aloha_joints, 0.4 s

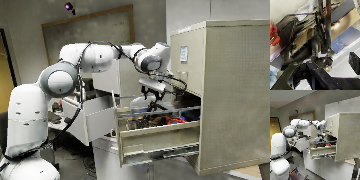R joints 0 12 -26 -86 29 98 -33, 623 -148 374, 21 34 -91, -12 94 33, 60. Camera -174 -568 662, 81 54 -24, 54 -84 -6
[0.008, 0.201, -0.460, -1.496, 0.509, 1.708, -0.584, 0.72]

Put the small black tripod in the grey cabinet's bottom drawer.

[-0.007, 0.214, -0.456, -1.475, 0.555, 1.665, -0.629, 0.72]
